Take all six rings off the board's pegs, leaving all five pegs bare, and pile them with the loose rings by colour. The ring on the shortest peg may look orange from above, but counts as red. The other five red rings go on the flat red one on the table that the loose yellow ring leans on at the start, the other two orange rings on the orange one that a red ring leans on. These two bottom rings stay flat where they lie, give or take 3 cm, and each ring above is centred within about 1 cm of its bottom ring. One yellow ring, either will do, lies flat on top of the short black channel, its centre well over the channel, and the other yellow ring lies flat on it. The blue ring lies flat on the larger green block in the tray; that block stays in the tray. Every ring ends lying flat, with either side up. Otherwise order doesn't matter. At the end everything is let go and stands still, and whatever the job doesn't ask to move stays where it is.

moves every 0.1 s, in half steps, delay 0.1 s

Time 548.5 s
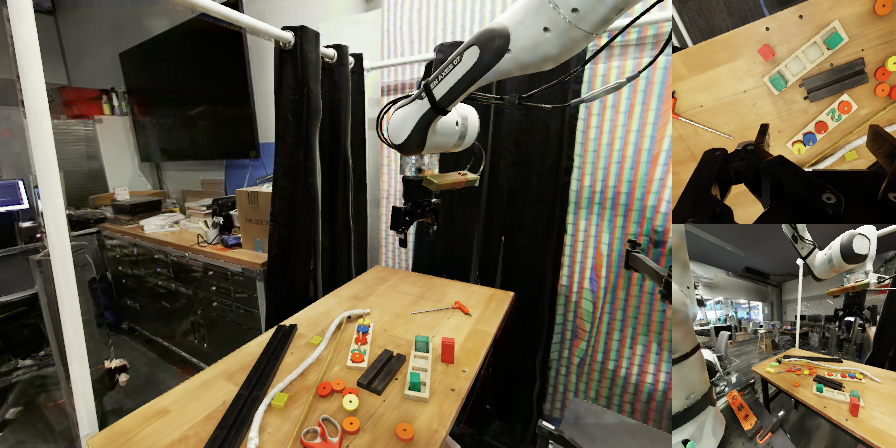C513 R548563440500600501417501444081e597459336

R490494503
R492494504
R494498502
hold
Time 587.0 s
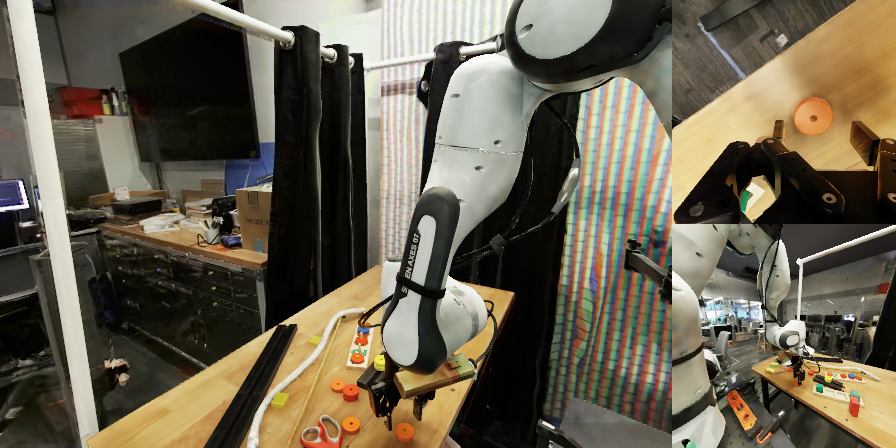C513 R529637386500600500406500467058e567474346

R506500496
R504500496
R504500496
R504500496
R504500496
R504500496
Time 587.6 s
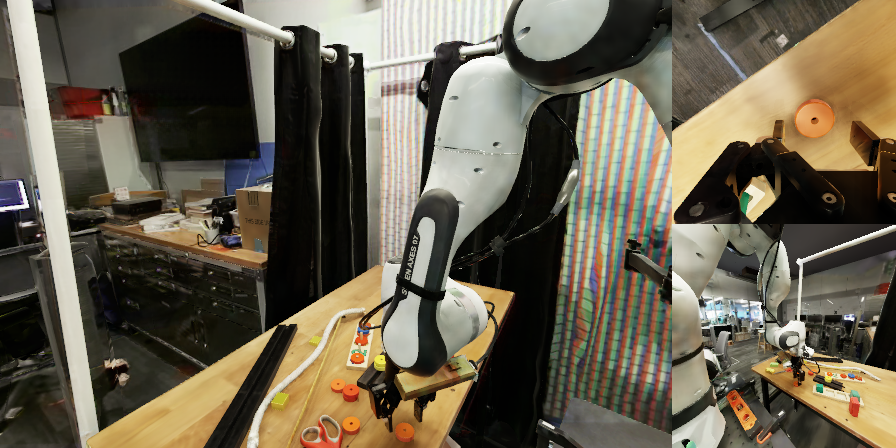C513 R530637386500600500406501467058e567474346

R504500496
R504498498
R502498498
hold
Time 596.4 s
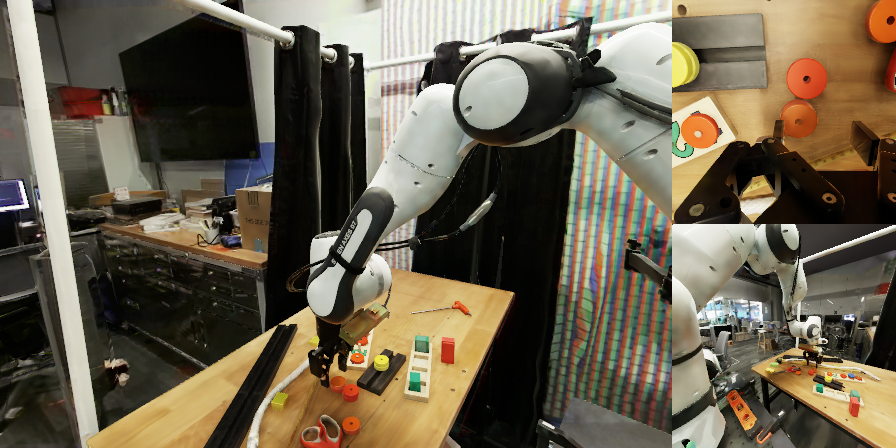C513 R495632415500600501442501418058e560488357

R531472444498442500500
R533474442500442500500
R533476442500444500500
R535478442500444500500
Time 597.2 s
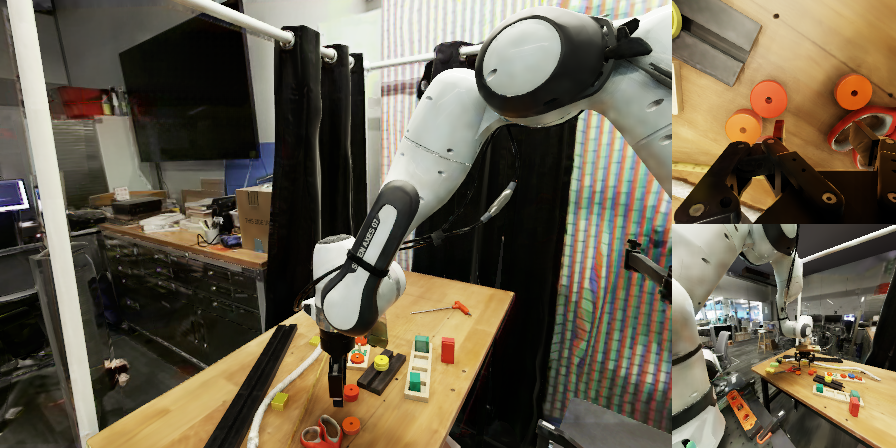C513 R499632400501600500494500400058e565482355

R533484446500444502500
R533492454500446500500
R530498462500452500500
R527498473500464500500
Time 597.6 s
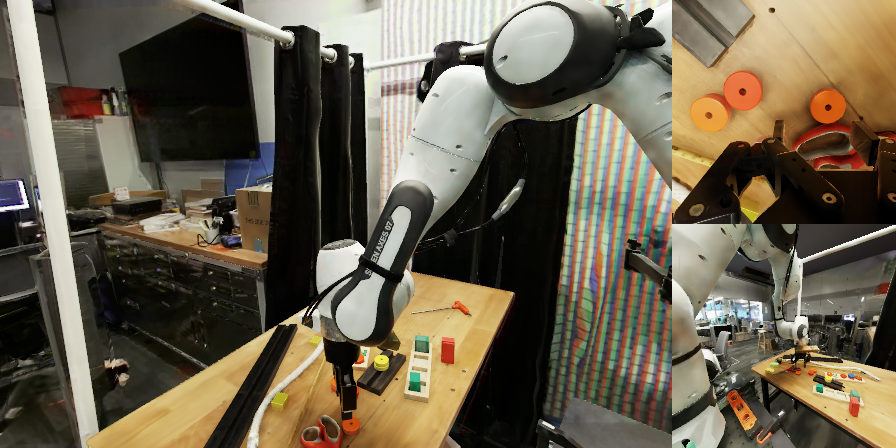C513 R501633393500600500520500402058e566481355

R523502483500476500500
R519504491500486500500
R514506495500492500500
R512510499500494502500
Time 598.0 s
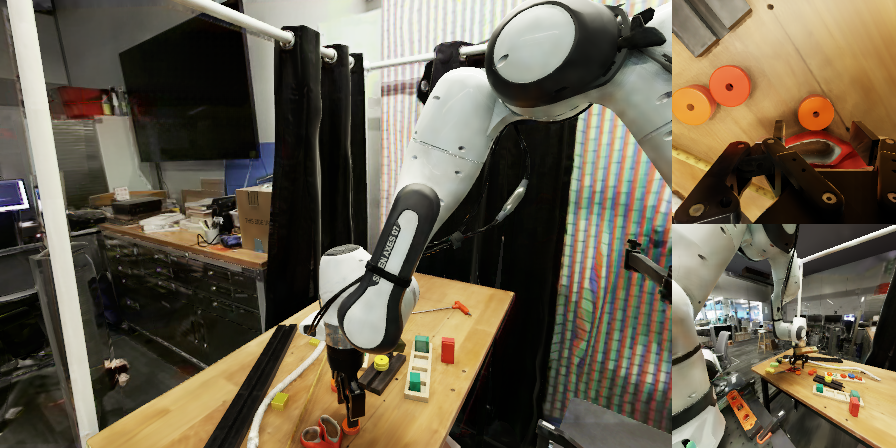C513 R502634390501600500531500405058e567481355

R512514499
R512518501
R512514501
R512508503
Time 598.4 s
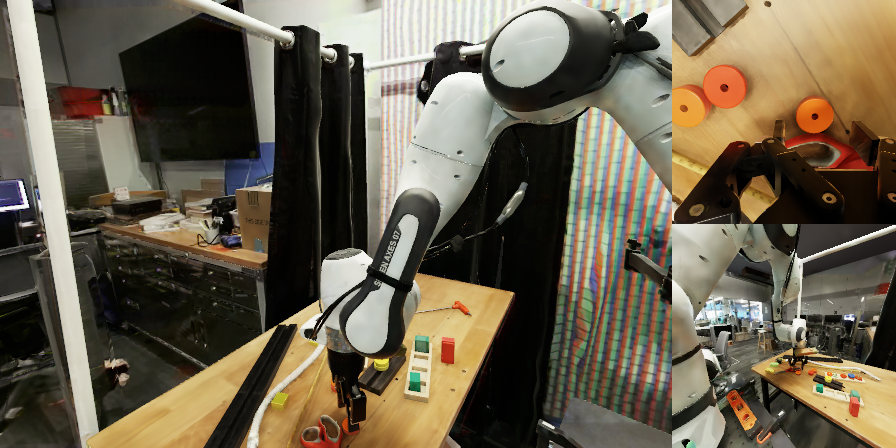C513 R502636389500600499531499405058e566482356

R512502505
R510500507
R510498507
R508498502
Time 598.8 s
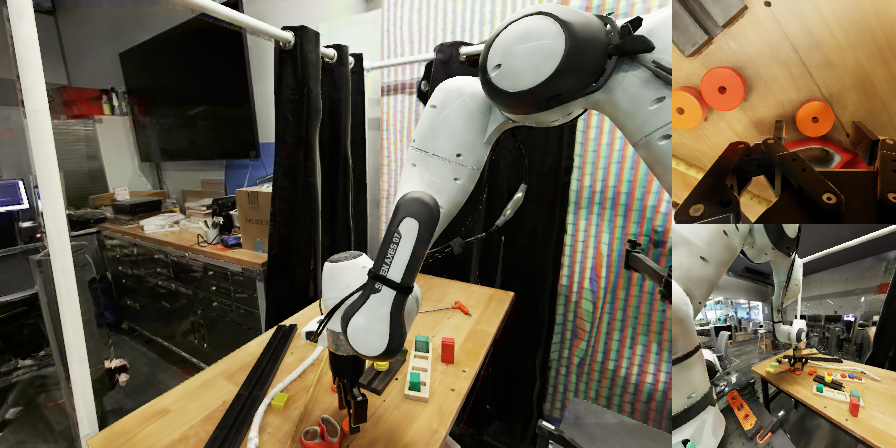C513 R503637390500600499532500405058e566482356

R506498500
R504498498
R502496498
R502496498
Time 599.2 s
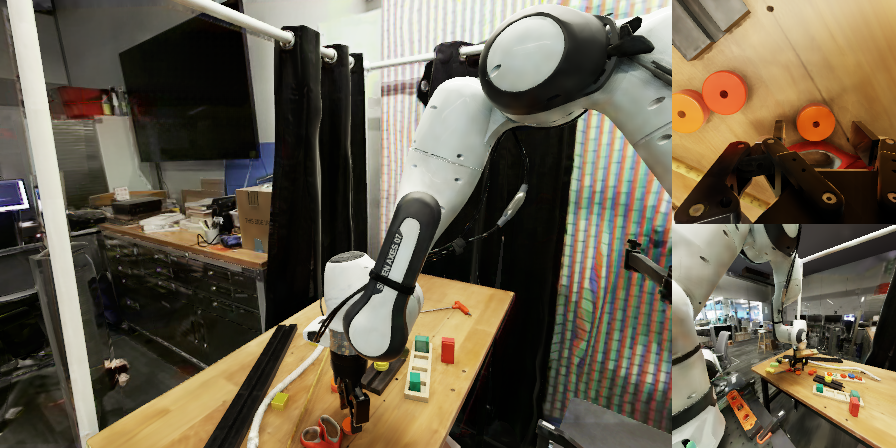C513 R504637390500600500533500406058e566482357

R502496498
R502496500
R502496500
R500496500
R500496500
R500496500
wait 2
R500510498
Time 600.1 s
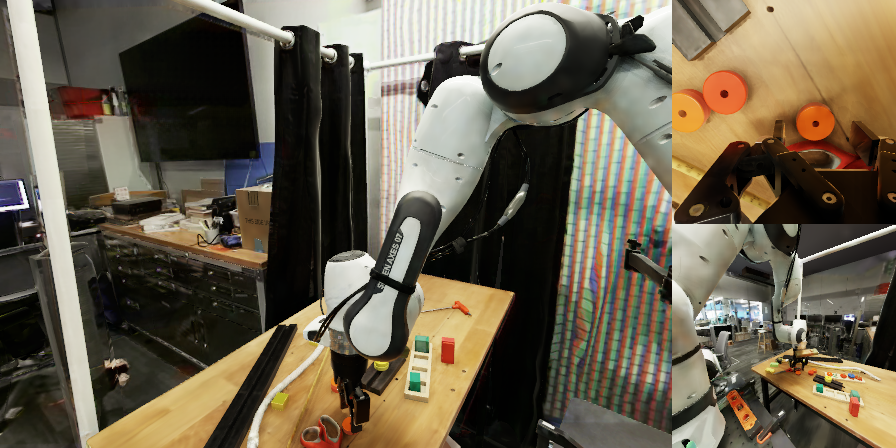C513 R504637390499600500533500406058e566482356

R500522500
R498526500
R496528500
R494528498
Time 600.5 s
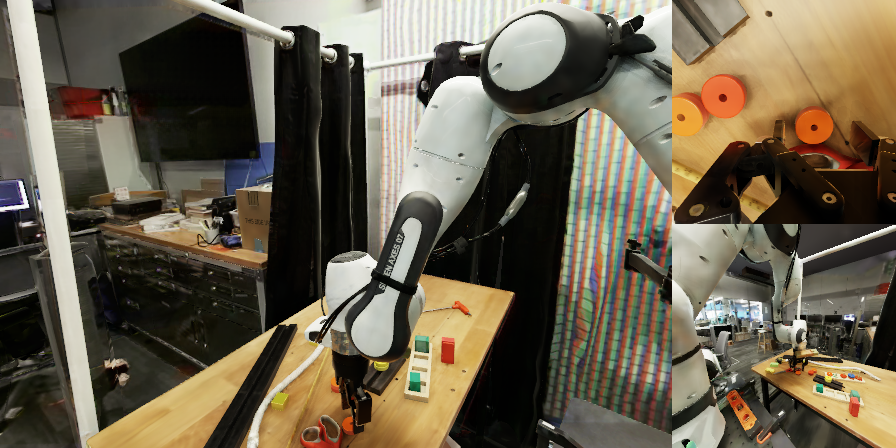C513 R505637390500600500533500406058e566482356

R492524498
R492522500
R490520499
R490518501500502500463
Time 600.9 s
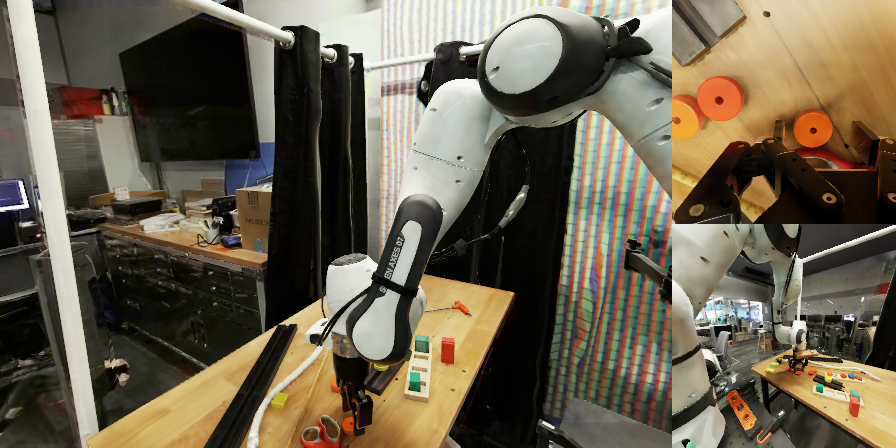C513 R505638390500600500534500406058e566483357

R490518501500502500463
R490518501500502500466
R490514503500502500475
R492510504500502500484
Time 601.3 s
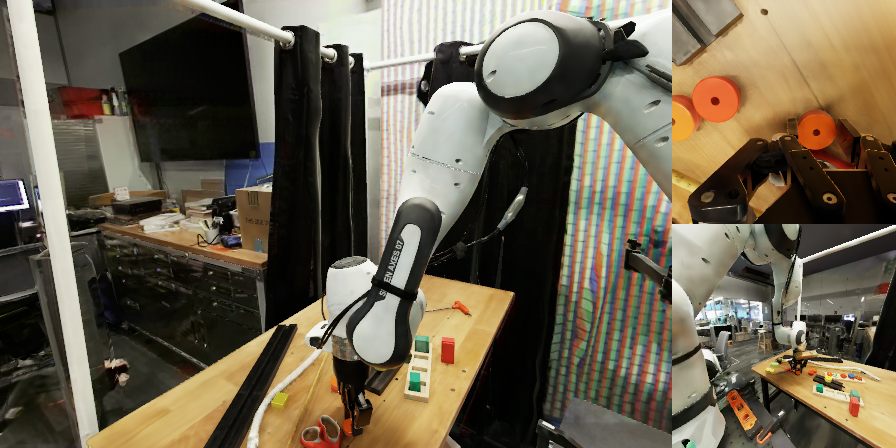C513 R505639389500600500534500406036e565483357

R494510504500502500485
R502490498500500500485
R506470494
R506442500500506500490
R504412506500510500490
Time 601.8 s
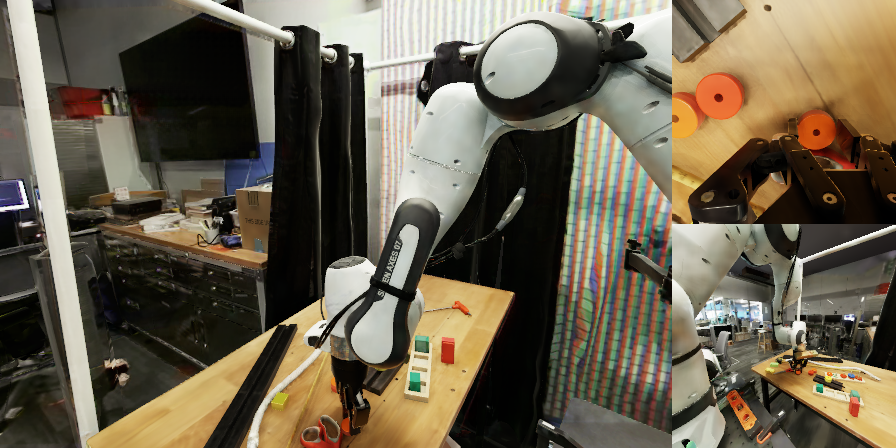C513 R504639390500600500533500406035e565483357

R496412532498526498490
R495422552496538498490
R498446542496532496490
R495466552494536496490
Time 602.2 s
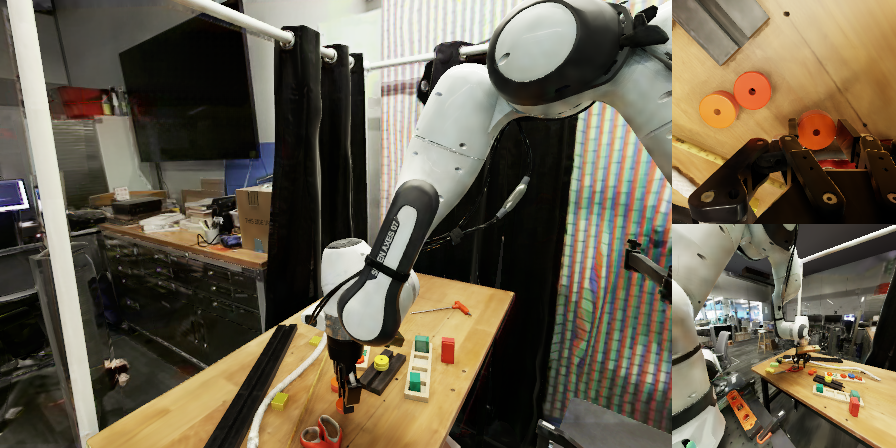C513 R501631396498600502522503403035e567480355

R495480558494542496490
R488486571494550498490
R484494575494550498490
R487500553492538498490
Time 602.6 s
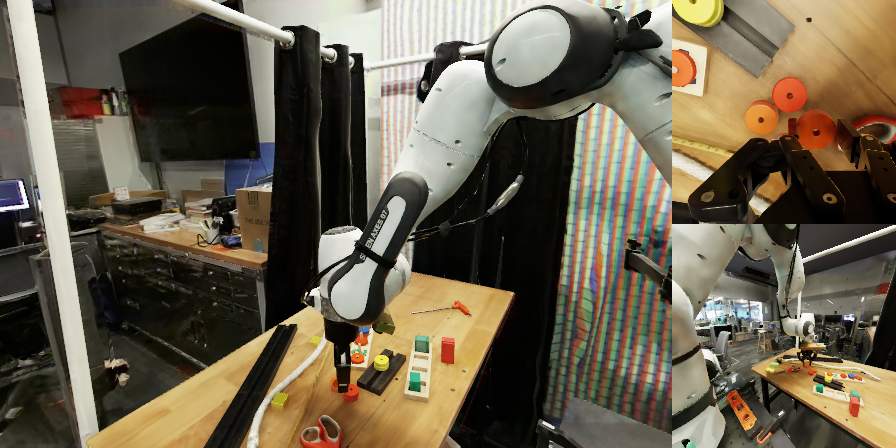C513 R500627407499600503501503400035e567481356

R486506543492534498490
R486508535492530498490
R486506533492530498490
R488504529492526498490
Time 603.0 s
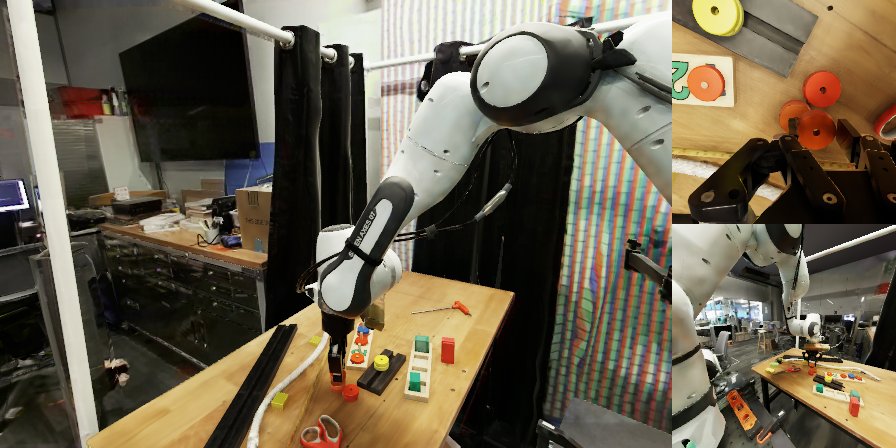C513 R498629415499600503485503401035e566485359

R491500518492518498490
R494504508494514498490
R496506500494510498490
R498510496494508498490
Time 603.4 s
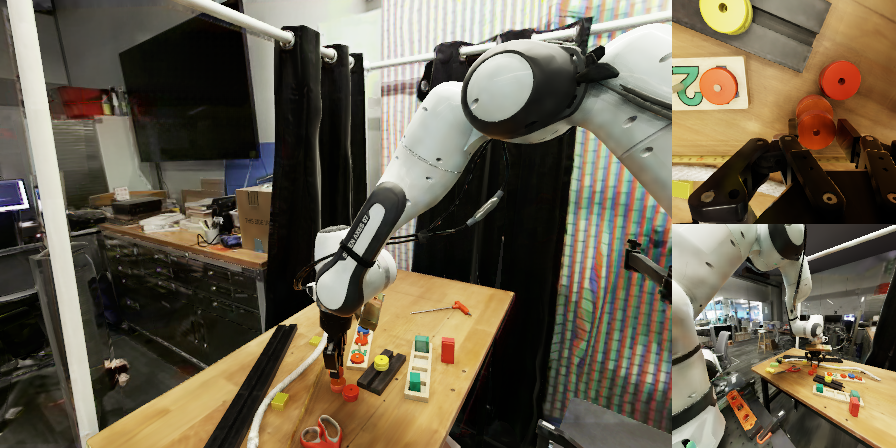C513 R497631419499600503476503403035e564488361

R498510496494508498490
R498510496494508498490
R498510498494508500490
R496504498494506500490
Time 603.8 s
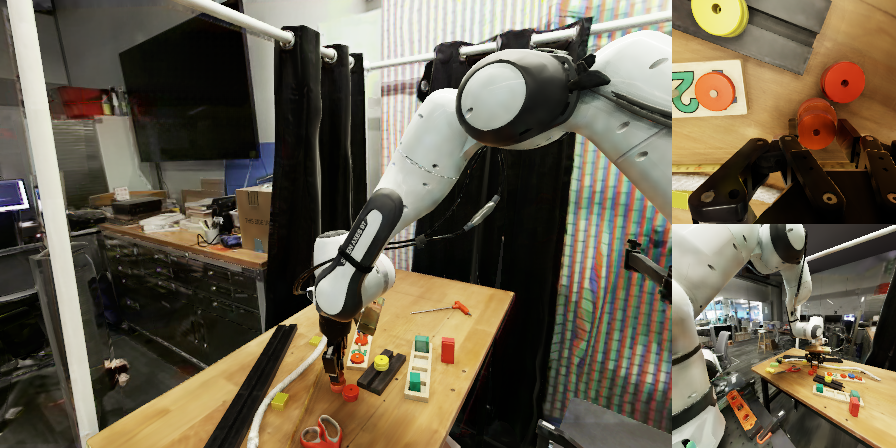C513 R497634419500600503474502403035e563490362

R496500498494506500490
R496494496494504500490
R498496494494504500490
R500496494494504500490
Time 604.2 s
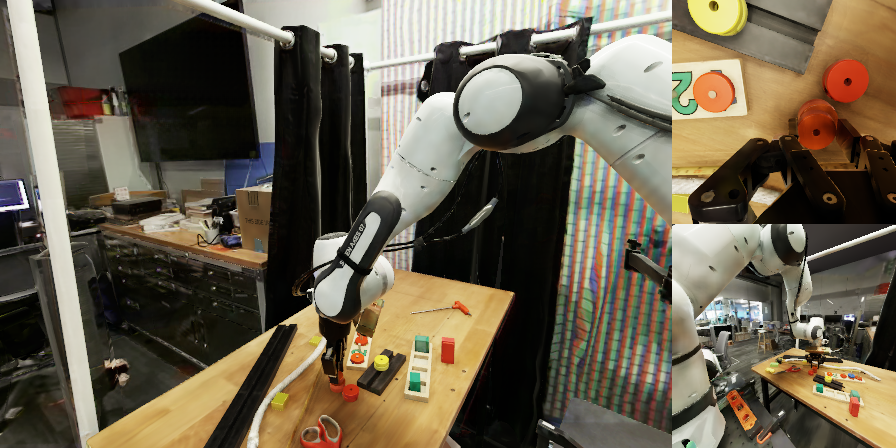C513 R497634420500600502473502404035e562491362

R500494494494504500490
R500494494
R500496494
R500496496
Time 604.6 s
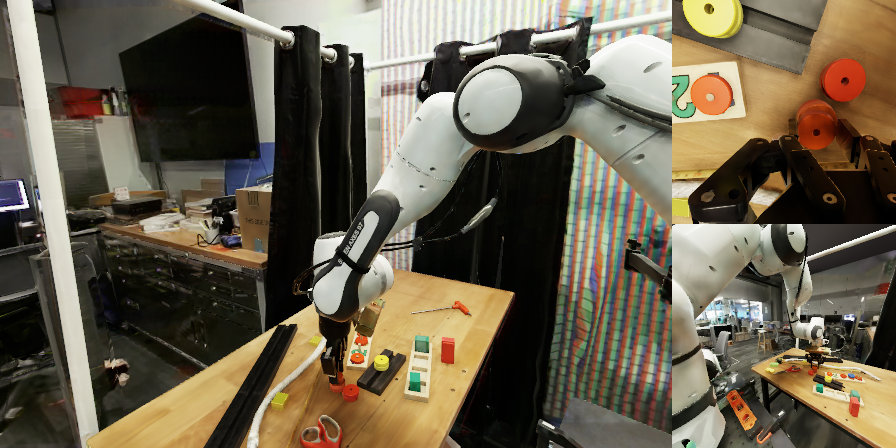C513 R496634419500600501471501404035e562491362

R500496496
R500496498
hold
hold
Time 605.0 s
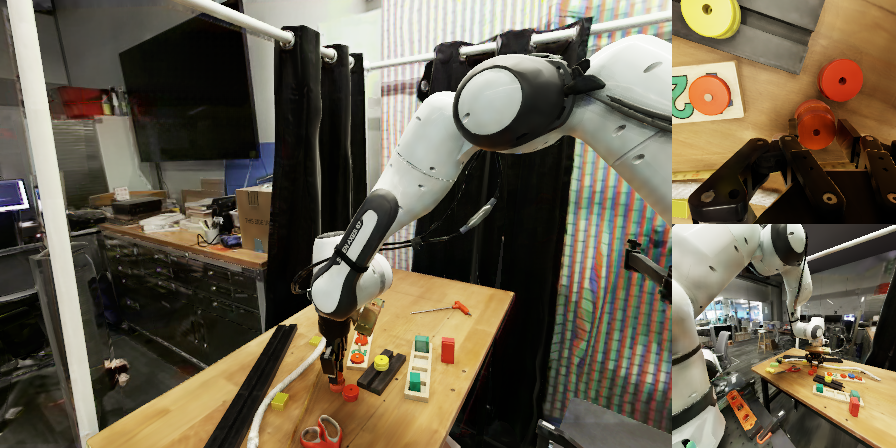C513 R496634419500600500471500404035e562491362

hold
hold
hold
hold
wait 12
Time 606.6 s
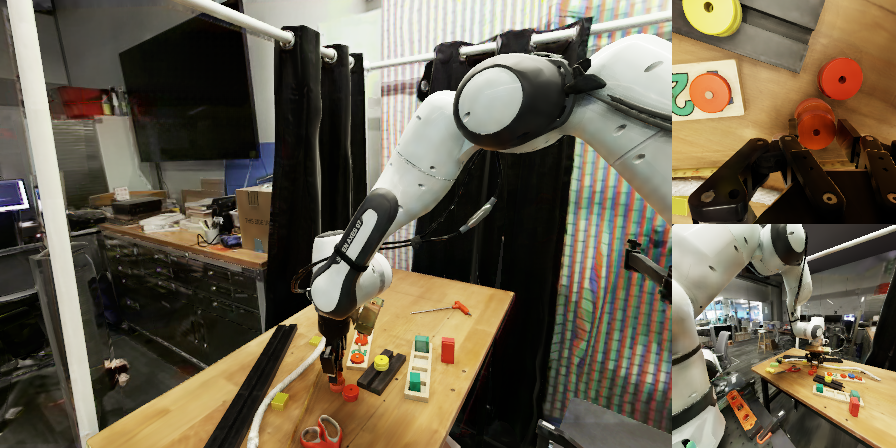C513 R496634419500600500471500404035e562491362

R504502500
R504504500
R504506500
R502508498
R502508498
R500508498
R500508498500500500522
R500508498500500500522
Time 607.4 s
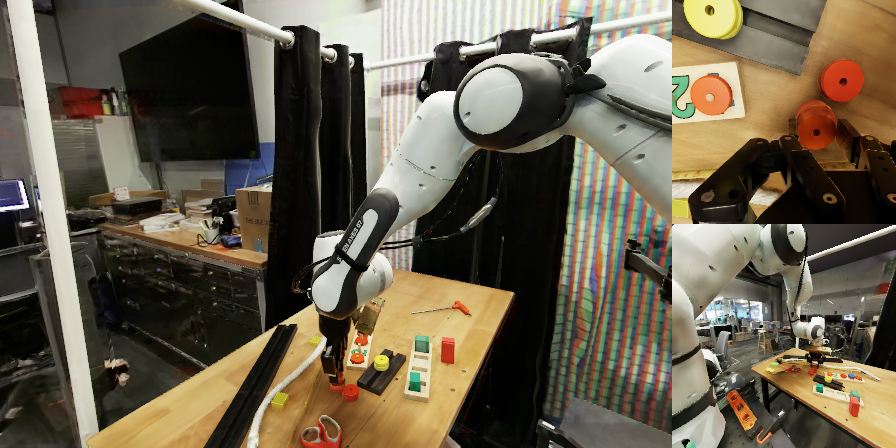C513 R497634419500600500471500404035e562491362

R500508500500500500522
R500506500502500500514
R504486500502504500506
R508464500502508500500
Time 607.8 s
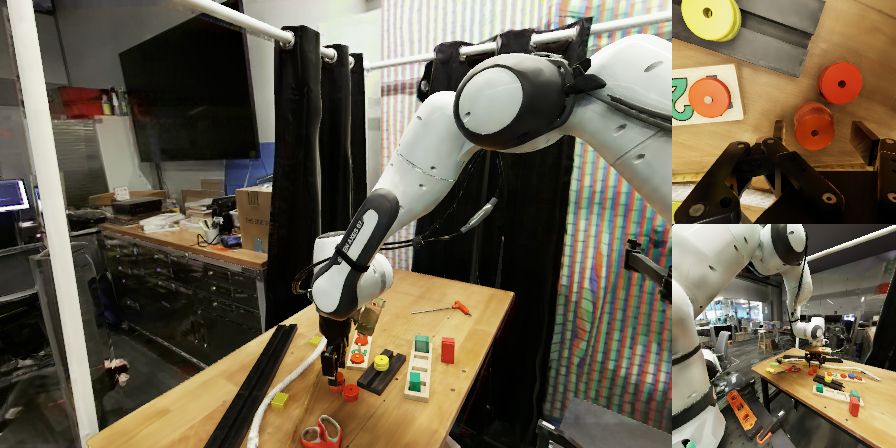C513 R497634419500600499471500404058e563491362

R513456525502524500500
R519452547502540500500
R529460566500550498500
R530470578500554498500
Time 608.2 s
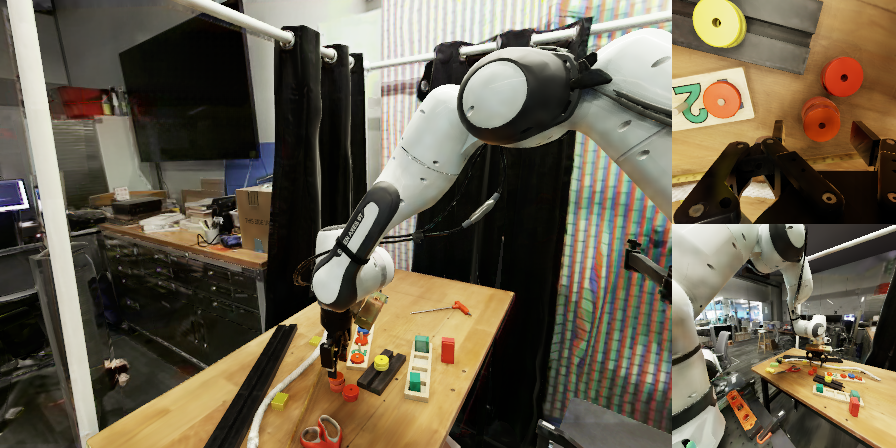C513 R498630422499600500461499408059e564489362

R526482581500556498505
R524490583500558498505
R520498583500558498505
R517504585500558496500
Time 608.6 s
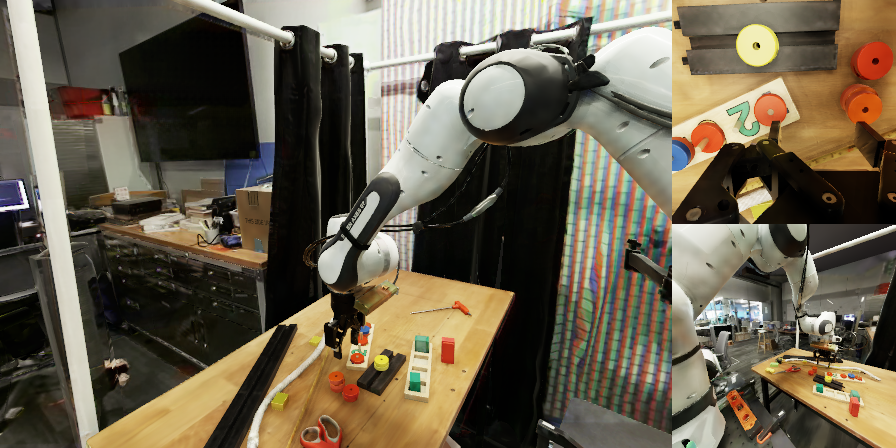C513 R503626433499600499437499422064e565489363

R517510585500556496500
R517512587502556496500
R517512589502558498500
R517510589502558498500
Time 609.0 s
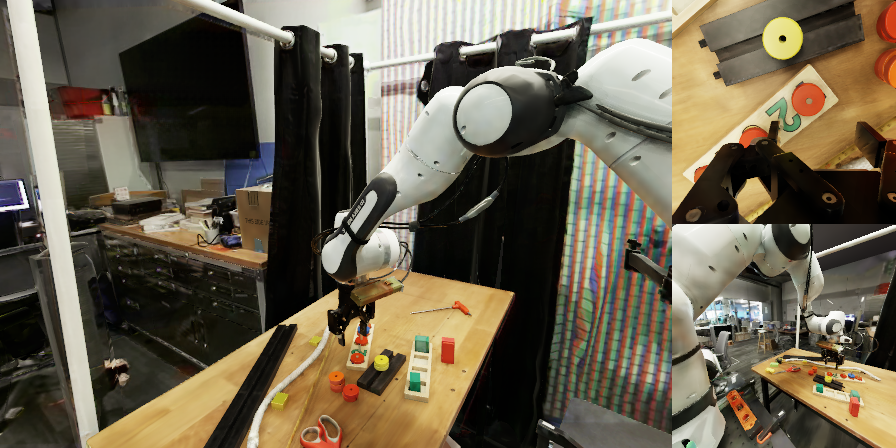C513 R508626444499600499418499442065e565492366

R517508591500558498505
R517508591500556496505
R517510591500556496505
R515512589500556496500
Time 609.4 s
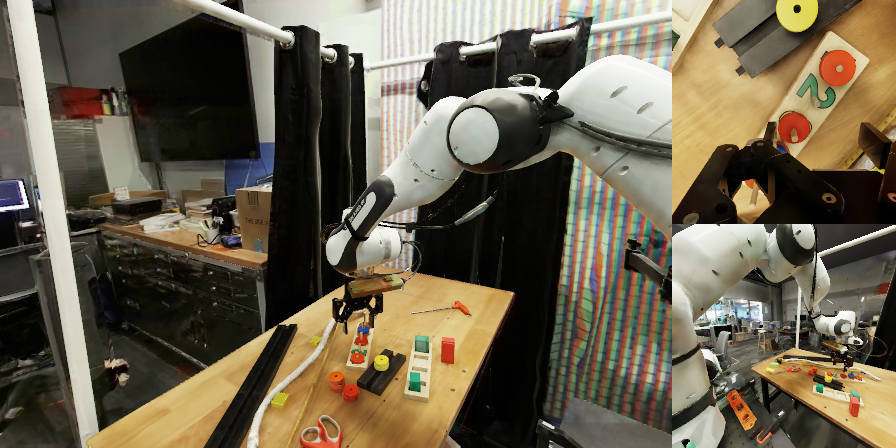C513 R512626455499600499405499468070e565497369

R508512569502542496500
R505516562502538496500
R503520556502534496500
R503520554502534498500
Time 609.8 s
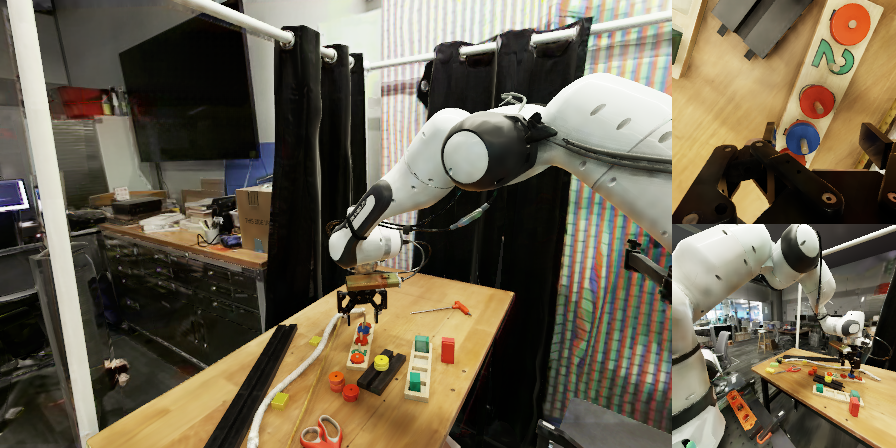C513 R515627464499600499401499489071e565503372

R503516548502526498500
R502520536500518496500
R499522526500512496500
R495524520502508496500
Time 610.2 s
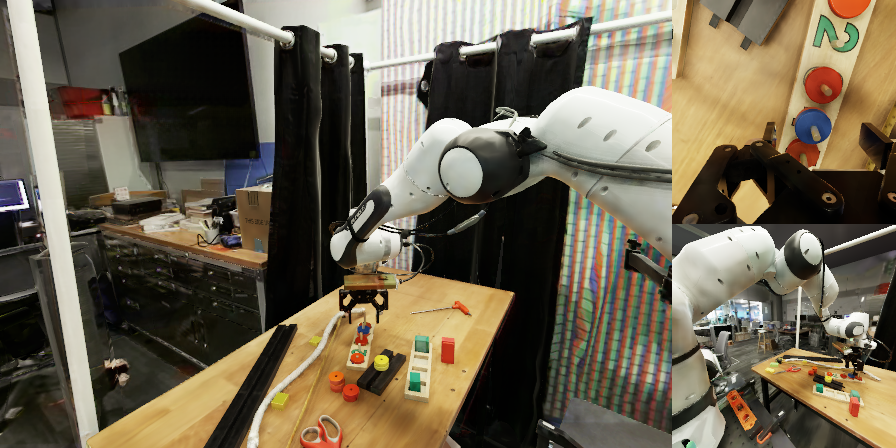C513 R516629468499600499400499500071e565507375

R495526516502506496500
R495526516502504496500
R495524516
R495520516
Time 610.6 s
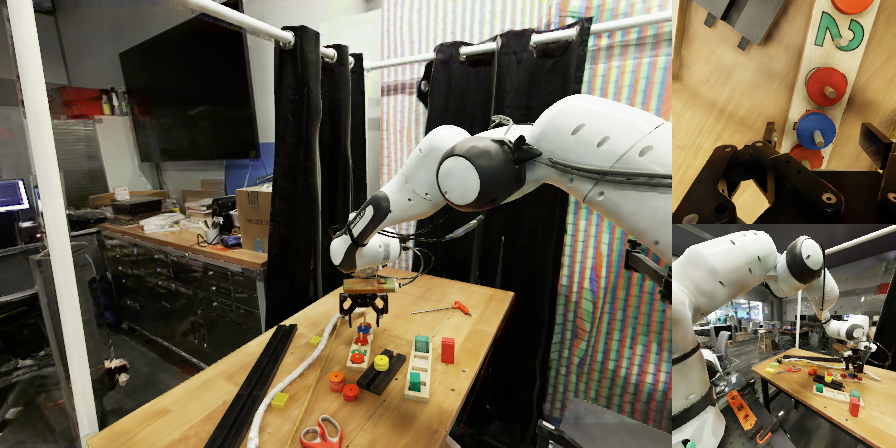C513 R516632468499600498400499501071e564509375

R495514518504504498500
R493508518504504498500
R493504518504504498500
R495504518504504498500
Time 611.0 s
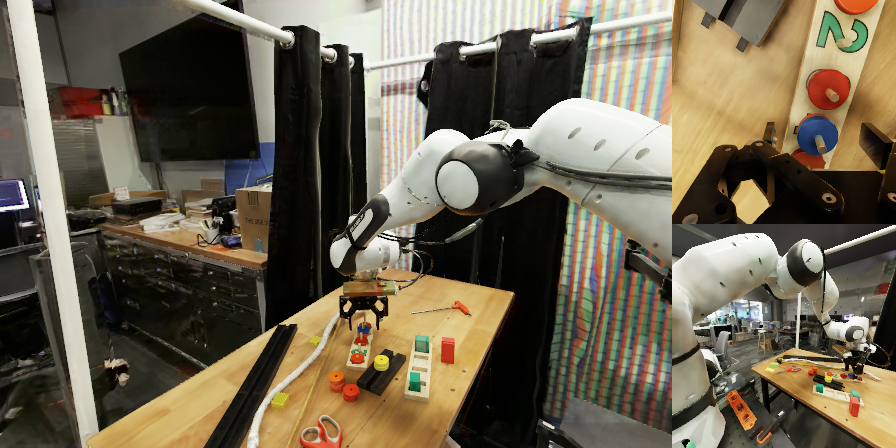C513 R516634468500600498400500500071e564511376

R495504518504504498500
R497506514
R497504510
R498504506
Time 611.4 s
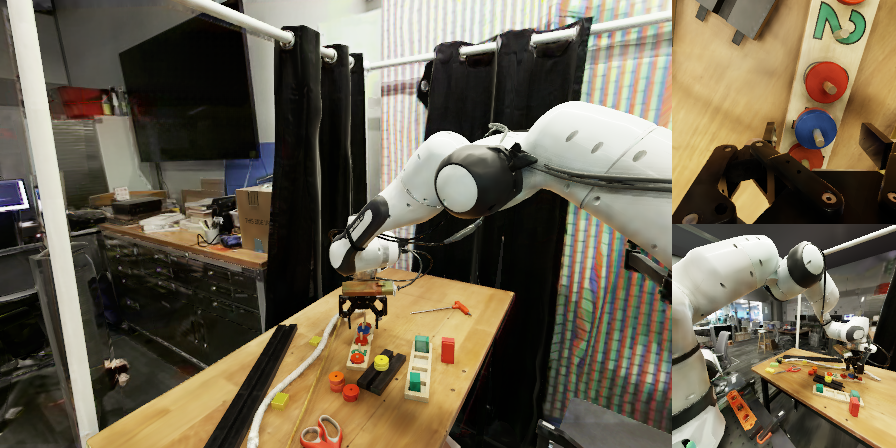C513 R516634470500600499400500502071e564512376

hold
hold
hold
R502496498
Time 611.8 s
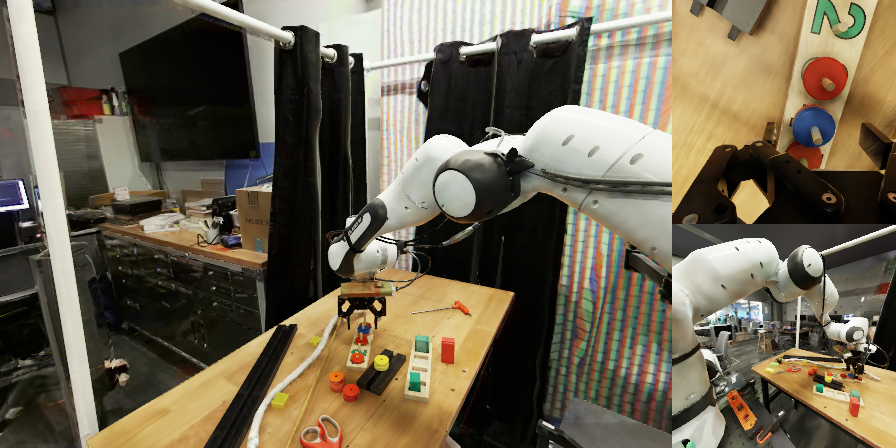C513 R515635470500600500400500502071e563513376

R504498498
R504498498
R502498496
R502498496
R502498496
R502498496
R502498496
R502498496
R502498496
R502498496
R500498496
R500498498
hold
R502498498500500500460
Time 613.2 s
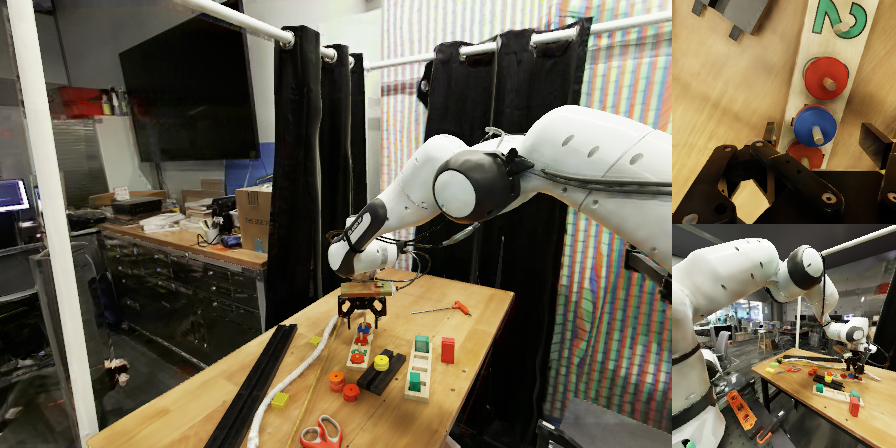C513 R515635470501600500400501502071e563513376

R504500498500500500460
R504500498500500500460
R504500498500500500461
R504500498500500500471
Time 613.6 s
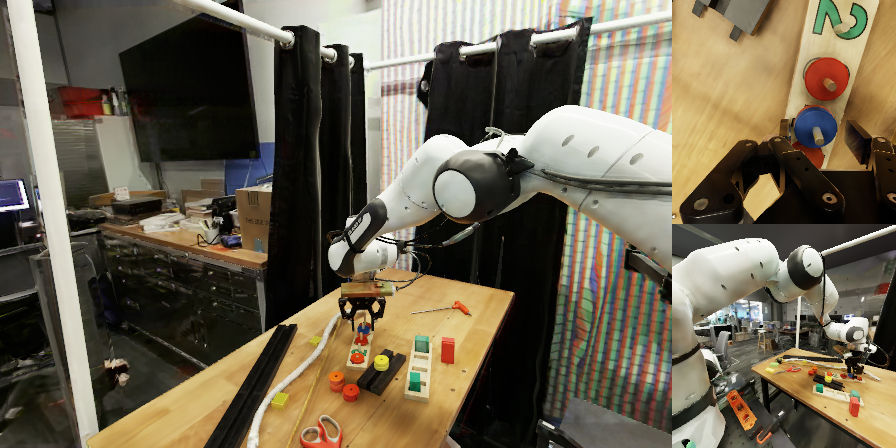C513 R516635470501600500400501502044e563513376

R504500498500500500480
R504500498500500500484
R502500498500500500484
R506486492500500502484
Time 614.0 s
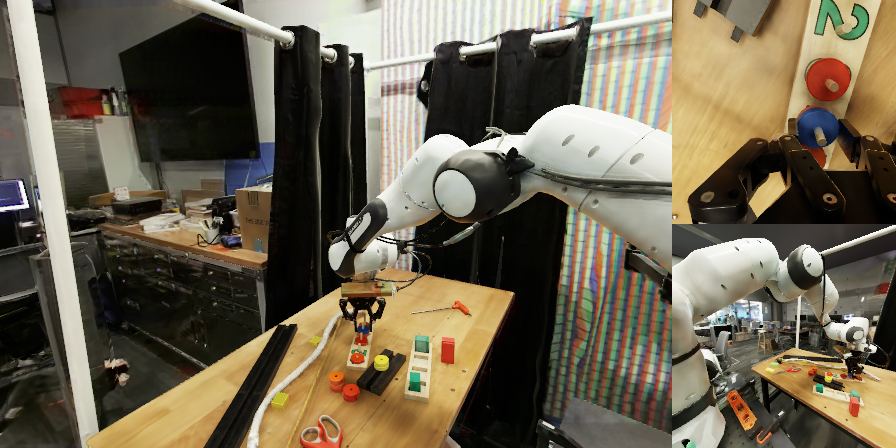C513 R516635470501600500400501502036e563513376

R509470486
R507456488
R504446492
R506436492
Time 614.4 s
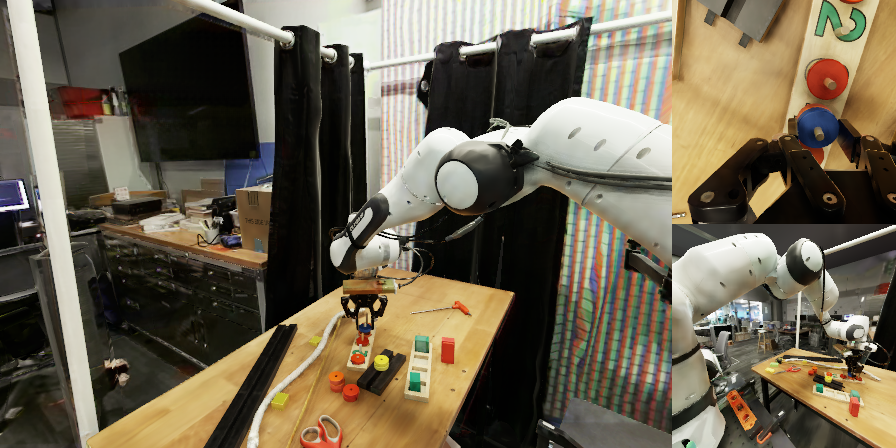C513 R517632469500600499400501503036e564509375

R513430491500496500490
R539444478500492498490
R566460467500488498490
R570478466500488498490
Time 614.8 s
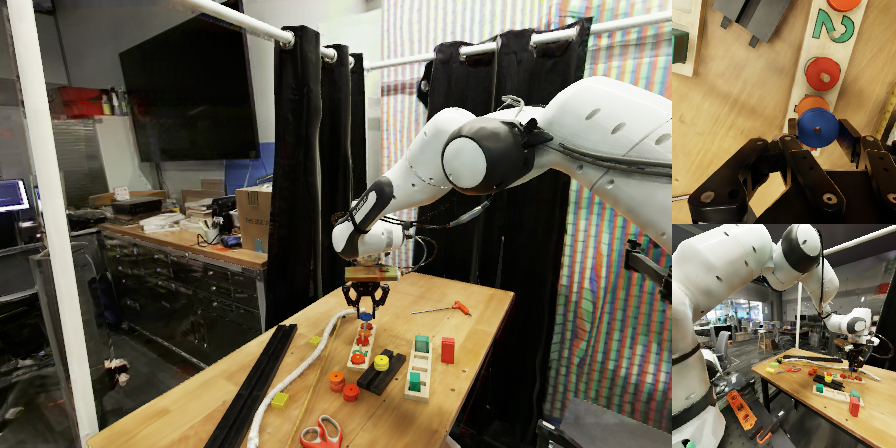C513 R519623468499600499400499503036e566502373

R576488462502488498490
R580494460504488500490
R580496460504488500490
R584494458504488500490
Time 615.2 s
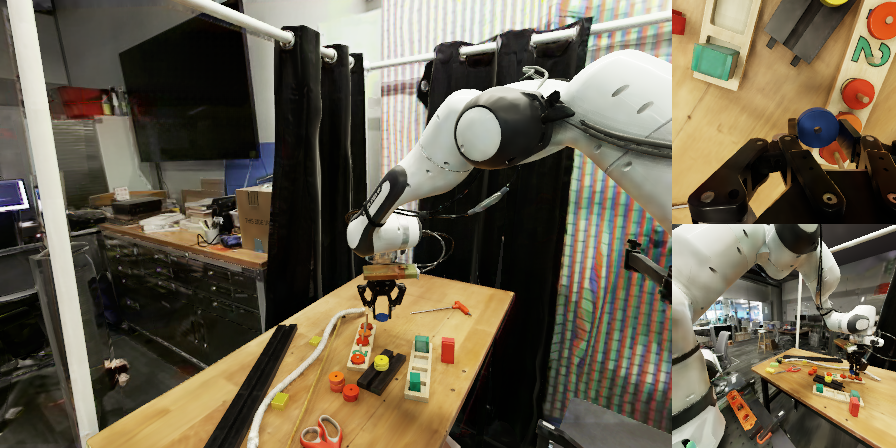C513 R531621462500600498400500498036e570493370

R584492456506486500490
R580492458506486500490
R574496462506488500490
R564500469506488500490
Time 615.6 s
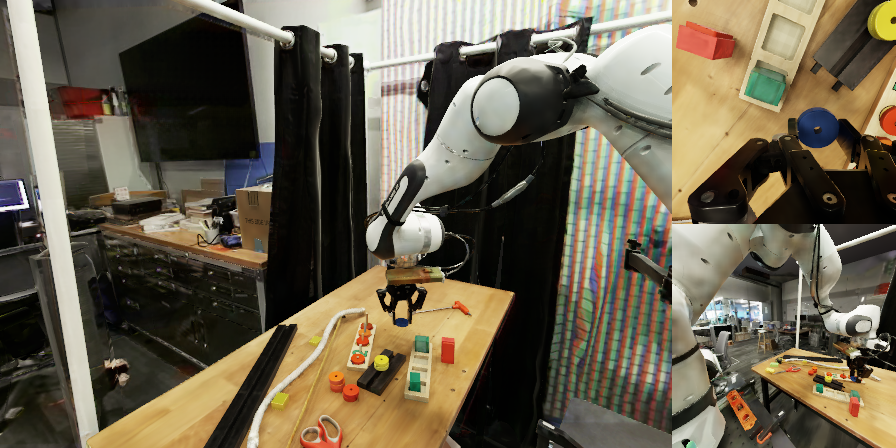C513 R543622455500600497400500494036e575486368

R553504477506490500490
R541504484506490500490
R530504492506492500490
R518506501506492500490
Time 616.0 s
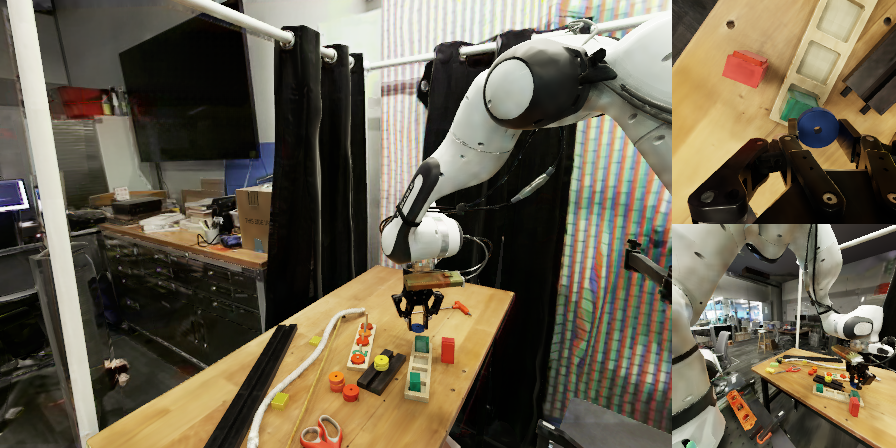C513 R552623450501600497400500491036e578482366

R508510506508494502490
R501512512508494502490
R497516514506496502490
R495518516506496502490
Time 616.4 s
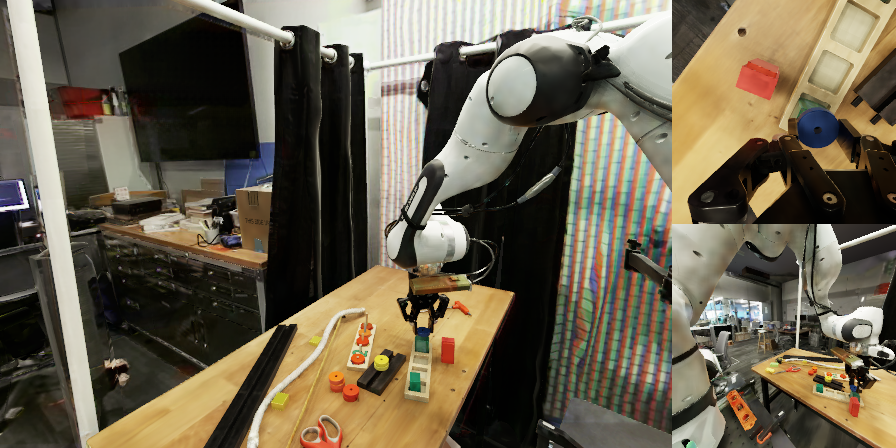C513 R555625448501600497401501489036e579482366

R493520518506496502490
R493518520506496502490
R491516522506496502490
R491514524506496502490
